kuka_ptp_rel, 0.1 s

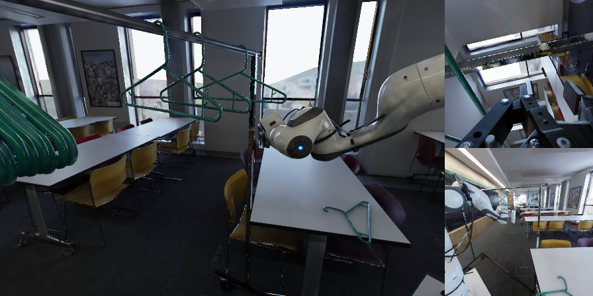R joints 2 -2 11 -118 -114 135 47, 710 54 536, 89 -46 -5, 5 21 -98, 40. Camera 48 703 732, 80 -53 -30, -55 -83 -1

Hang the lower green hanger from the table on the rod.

PTP_REL {A1 -0.20, A2 -0.63, A3 -0.33, A4 -2.45, A5 1.67, A6 -1.25, A7 3.73}
GRIP(39.5)
